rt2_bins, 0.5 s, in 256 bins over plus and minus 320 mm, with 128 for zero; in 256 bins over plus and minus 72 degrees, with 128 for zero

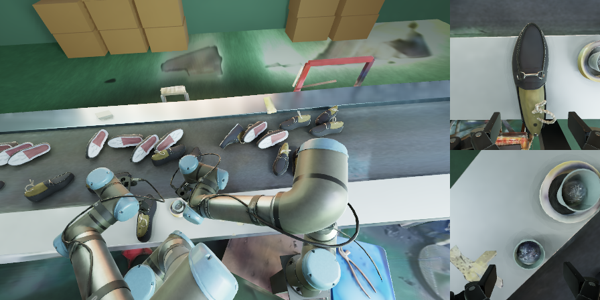R 362 123 68, -1 0 -100, 70 72 -1, 87. L 276 406 140, 0 0 -100, 0 -100 0, 87. Camera -69 3 978, 63 -2 -78, -8 -100 -3

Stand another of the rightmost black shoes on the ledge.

0 156 109 129 129 128 133 0 128 128 128 128 128 128 1
